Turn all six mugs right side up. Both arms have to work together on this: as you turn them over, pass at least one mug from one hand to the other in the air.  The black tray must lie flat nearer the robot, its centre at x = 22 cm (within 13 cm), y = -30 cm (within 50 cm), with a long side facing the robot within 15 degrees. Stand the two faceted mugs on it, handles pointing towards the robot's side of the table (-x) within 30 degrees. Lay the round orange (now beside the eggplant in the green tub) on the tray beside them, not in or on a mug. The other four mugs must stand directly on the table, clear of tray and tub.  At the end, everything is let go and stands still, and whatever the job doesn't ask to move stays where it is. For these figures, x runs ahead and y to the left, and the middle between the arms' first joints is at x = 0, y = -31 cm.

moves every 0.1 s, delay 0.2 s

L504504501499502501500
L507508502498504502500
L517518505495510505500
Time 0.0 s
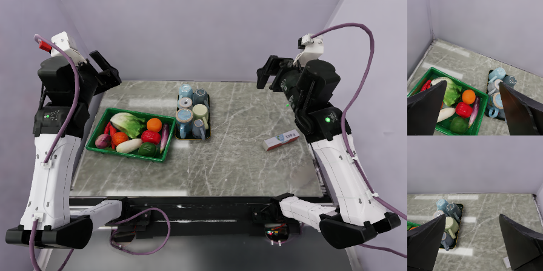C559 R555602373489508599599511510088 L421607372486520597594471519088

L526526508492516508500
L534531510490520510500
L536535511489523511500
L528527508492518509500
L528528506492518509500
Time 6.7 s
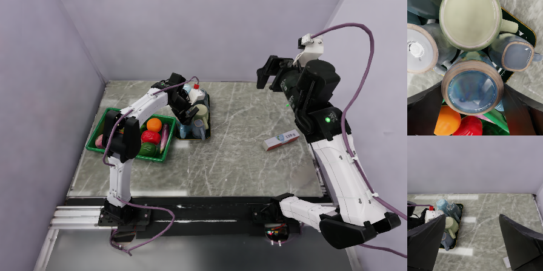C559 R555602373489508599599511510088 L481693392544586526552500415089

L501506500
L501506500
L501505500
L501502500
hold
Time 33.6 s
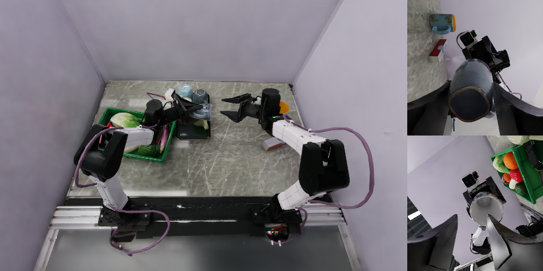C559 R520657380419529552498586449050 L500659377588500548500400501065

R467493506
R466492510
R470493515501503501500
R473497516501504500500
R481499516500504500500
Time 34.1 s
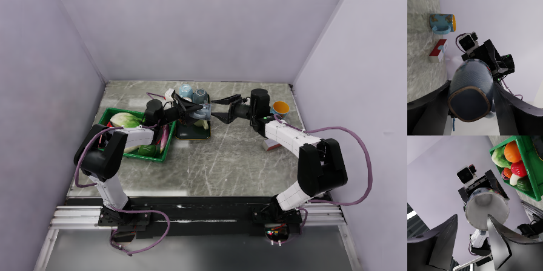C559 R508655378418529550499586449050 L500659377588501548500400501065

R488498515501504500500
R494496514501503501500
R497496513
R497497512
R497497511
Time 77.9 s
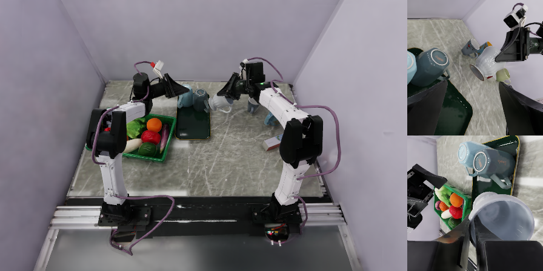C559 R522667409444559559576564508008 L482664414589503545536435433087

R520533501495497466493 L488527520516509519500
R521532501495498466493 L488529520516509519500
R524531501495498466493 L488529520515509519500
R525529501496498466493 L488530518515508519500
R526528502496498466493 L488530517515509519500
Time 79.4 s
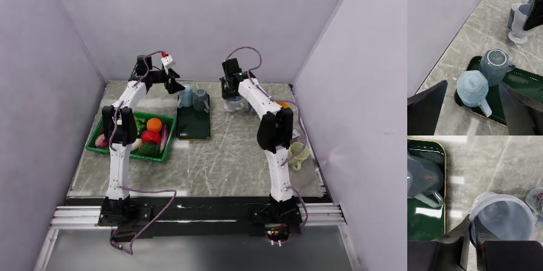C559 R531685419493580559599500512008 L476675434591522535536501407087

R511517492495500492493 L495520498495502502500
R510517492495500492493 L495518497495501501500
R510516491495500493493 L495516496494501501500
R510515490495500493493 L496515494494501500500
R510515489494499493493 L496515494494501500500
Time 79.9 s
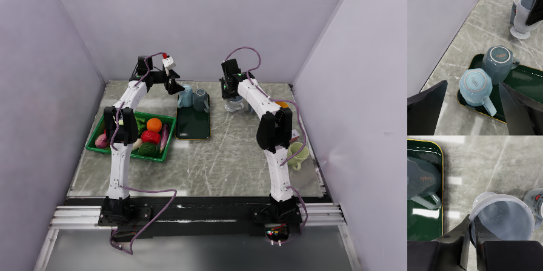C559 R532686419494580560599498512008 L476677436591523534534504406087

R510514489494499493493 L496514495494501500500
R510512490495499493493 L496514495494501500500
R509512490495500493493 L496514495494501500500
R508511490495500495493 L497512495494501500500
R505507492496500496493 L499508496496501500500
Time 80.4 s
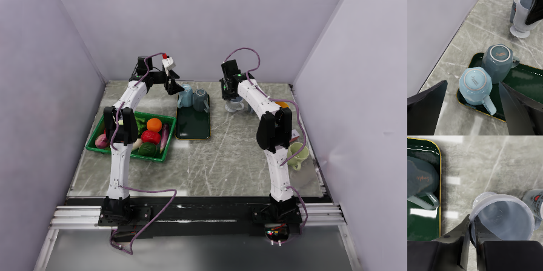C559 R533688419497581559599495513008 L474679435591525534534501406087

R503504494497500498493 L501503497
R502502496 L502498499
L502496500
L502496501
L502496501
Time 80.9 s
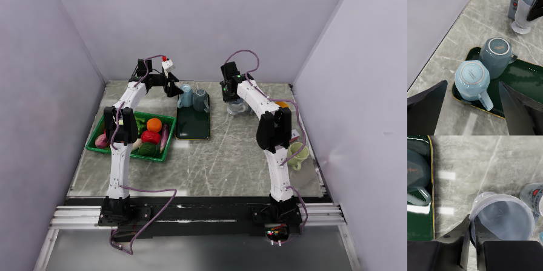C559 R534690417499583556599492513008 L474681434591526532534497406087

L501496501
L501497501
L501497501
L501497501
L501498500
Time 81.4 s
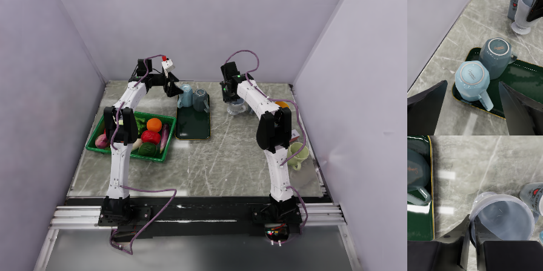C559 R534690417499583556599492513008 L474681434591526532534498406087

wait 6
R499502501 L501505500
R499505501 L503509501
R499510501 L507518503
R499515502 L511527505
R498514504 L516535507
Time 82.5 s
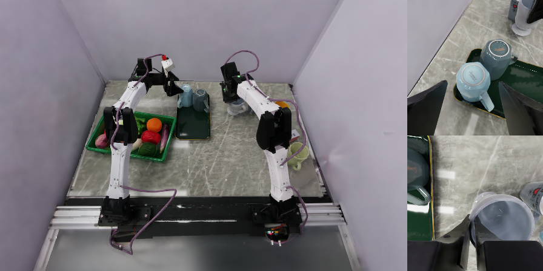C559 R535692416500584554599492513008 L474680435591525533534500406087

R497511507503500502493 L521541507
R497507508504500502493 L522539506
R497505509504500502493 L521532507
R497503508504500502493 L514520507499497500500
R497501508504500502493 L508511508500496500500
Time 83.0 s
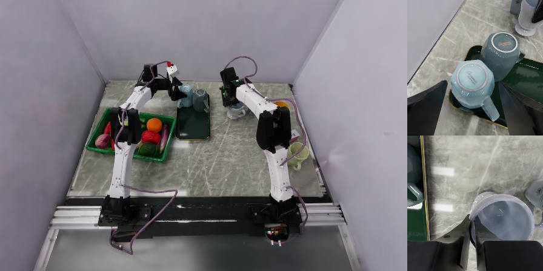C559 R535698415500585553599491514008 L480692436592525530532498405087

R497500507503500502493 L504502508501496500500
R498498506503500502493 L502500507501497500500
R498497506503500502493 L502502505
R498497506503500501493 L502502505
R497496506 L502502505
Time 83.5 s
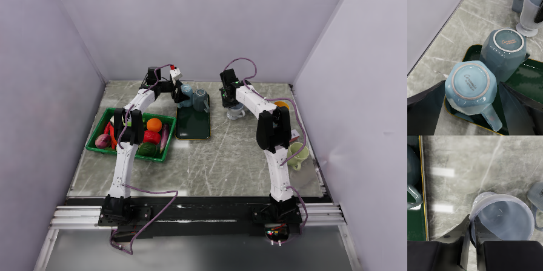C559 R535699415500584554599492513008 L481695436592525531532498405087

R497496505 L502501505
R499496504 L502500504
R499497504 L502497504
R499497502 L502495503
R499498502 L502496502
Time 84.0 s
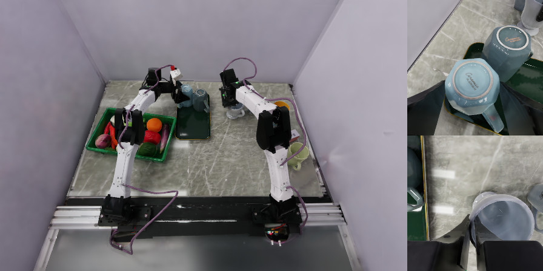C559 R534698416499583556599492513008 L482696437591526532534497406087

R500498501500500501535 L501499500501500500460
R500498501500500501535 L500501499500500500460
R500498501500500500530 L499502499500500500460
L499502499500500500460
R499500498 L499502499500500500460
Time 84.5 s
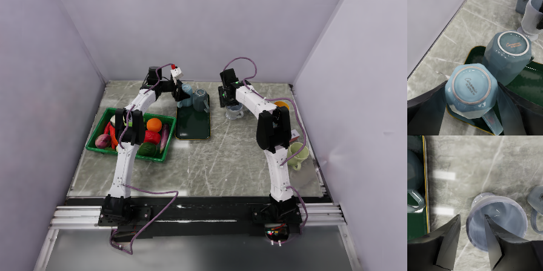C559 R534698417499582557599493513042 L482695438591525533535498406075

R501503497 L499502499500500500460
R502505496 L499502499
R502500496 L499498498
R501495496 L499494498
R501482496 L497479494
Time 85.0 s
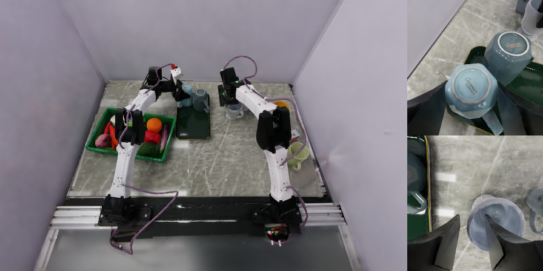C559 R534697418498582557599493513042 L482695438591525533535498406075

R501471496 L496464491
R502471494498501502500 L494450486
R502477490497501503500 L493437483
R502486486495501504500 L492425482
R500489486495500504508 L494427488505500499490
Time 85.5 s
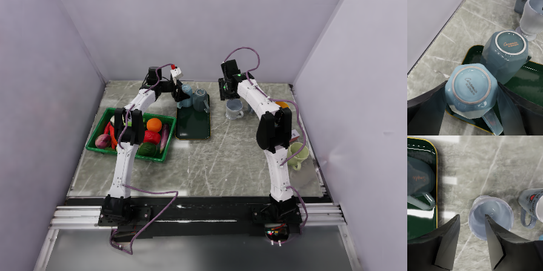C559 R533686419498580560599493513042 L482694435591527532535494406075

R497483487497501509508 L494421488507501499490
R497479487499501514506 L494419486507501498490
R497477485500502517500 L493421484505500498490
R500477487501502514500 L495429487506501498490
R500472490503503518500 L496427484504499495490
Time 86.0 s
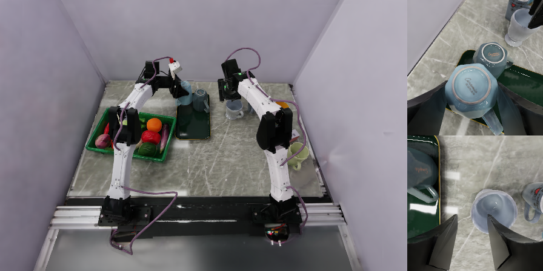C559 R533686414493584554599500513049 L481682431590529532535492407075

R497471490503503521500 L497428481501496491490
R496473484502504525500 L500434477497493486490
R496470484502504528500 L503437478496490482490
R494467484504504529500 L505437483497488480490
R492465486504503530500 L506438487497486478490
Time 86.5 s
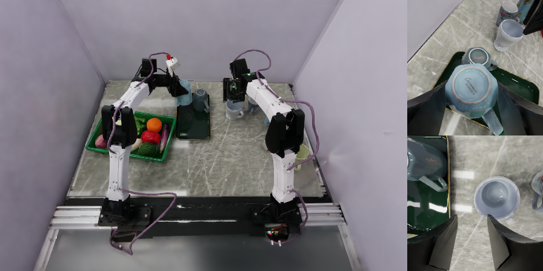C559 R534681409481582555598518508049 L481675424590527534540478411075

R491466486504503530500 L507437489497486478490
R490467486504503531500 L509436488498486477490
R491468484504503530500 L511434486498486477490
R491468483503502530500 L511434485498486477490
R491465484504502530500 L510434485498486476490
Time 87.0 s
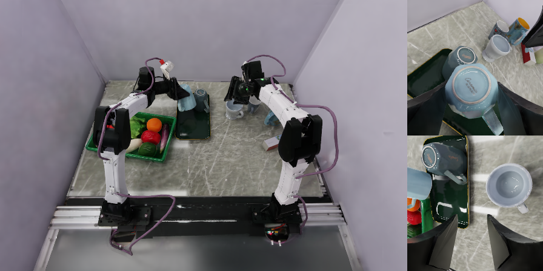C559 R533673403461571558588548501049 L483674416586517547549450428075

R491464484504502531500 L508434487498485476490
R492465483504502531500 L507437487498484476490
R492465483504501530500 L507438487497484476490
R492465483505501530500 L507438486497484476490
R493465483505501530500 L506438486497484475490
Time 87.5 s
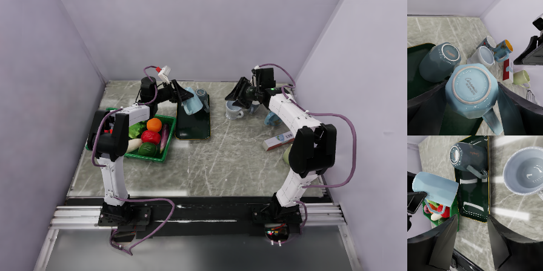C559 R532667398447558562572570497049 L486671410580511559548431447075

R493465481505501530500 L505439486498484475490
R495463482505501530500 L504439487498483475490
R495462481505500529500 L503440488497483475490
R496462481505500529500 L503440487497483474490
R496463480505500529500 L502441487497483474490
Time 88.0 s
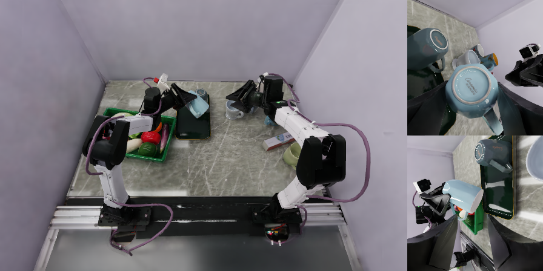C559 R531660392436539567547588494049 L490669402570509571541414470075

R497464479505500529500 L502441487497482473490
R497464479505500528500 L501442487497482473490
R498464479505500527500 L500443488497482473490
R499469483506500521500 L497444493501486478490
R495473486505499516500 L496445496503487479490
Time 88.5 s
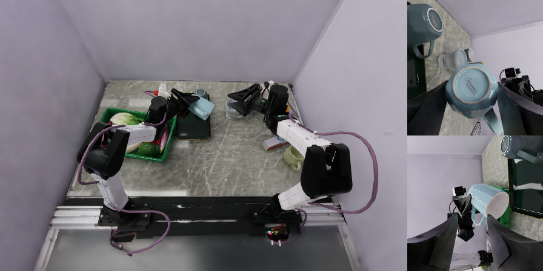C559 R529652387431518570519598493049 L494666395558511581527404494075

R491478489505498512500 L495448498503488481490
R488483489504498510500 L496453496503489482490
R489489490503499508500 L498454494503491484490
R488493491502499506500 L497454495504492486490
R490496493502500504500 L496455496505493487490
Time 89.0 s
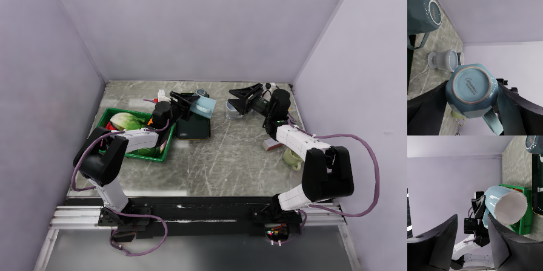C559 R527645386430505571504600497049 L495663393549511586514401504075

R491498495502500503500 L495456497505493488490
R493500496 L496459497505494489490
R496501496 L496460498506496490490
R498503497 L496460499507497491490
R499503497 L496460500508498492490
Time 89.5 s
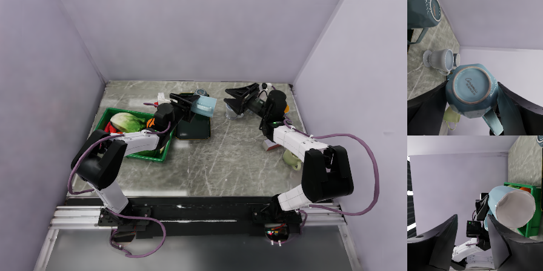C559 R524644385430502571502600498049 L495662391545511589509401508075

R499503496 L496459500508498492490
R499503496 L496459500509498492490
R499504496 L497461500508498493490
R499504497 L498469500507498494490
R499502498 L499479502506499496490
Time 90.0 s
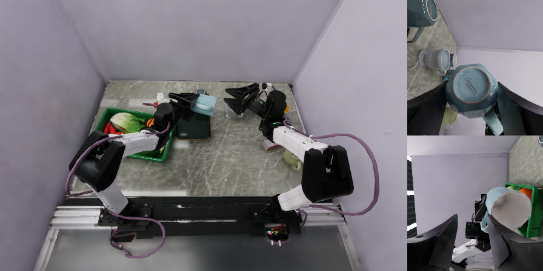C559 R524644385430501571501600499049 L494657391544508589505400507075

L501488503504500498490
L502494502
L502496502
L502497502
L502498502
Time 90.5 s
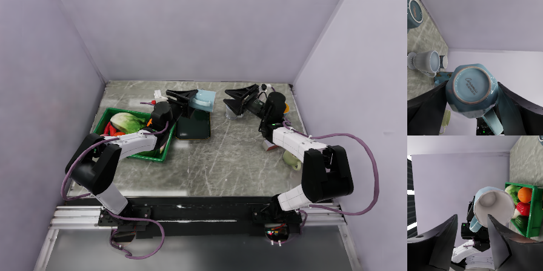C559 R524644384430501571500600499049 L493652391543503590501400503075

L502499502
L501502501
L501505501
L501506501
L500506501
